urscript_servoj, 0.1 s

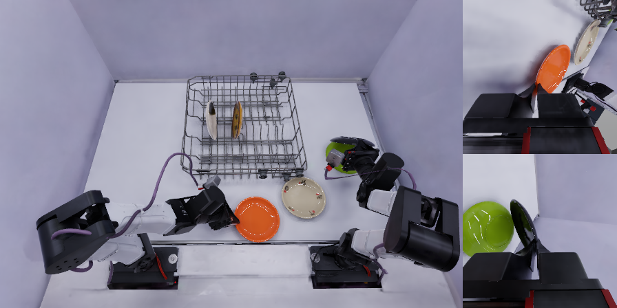R joints -23 78 14 47 -29 -94, 349 -397 127, 96 11 -26, 27 -4 96, 5. L joints -60 76 20 8 1 -76, 116 27 27, 31 -59 -75, 15 -75 65, 5. Camera -117 47 858, 50 -1 -86, -1 -100 1
servoj([-0.4056, 1.3657, 0.2473, 0.8222, -0.5028, -1.6365]) # right
rq_move(240) # right
servoj([-1.0523, 1.3313, 0.3404, 0.1479, 0.0140, -1.3237]) # left
rq_move(238) # left

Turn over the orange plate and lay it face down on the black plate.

servoj([-0.3884, 1.3080, 0.2803, 0.6568, -0.4510, -1.6465]) # right
rq_move(120) # right
servoj([-1.0496, 1.2626, 0.3774, 0.0750, 0.0185, -1.3146]) # left
rq_move(255) # left
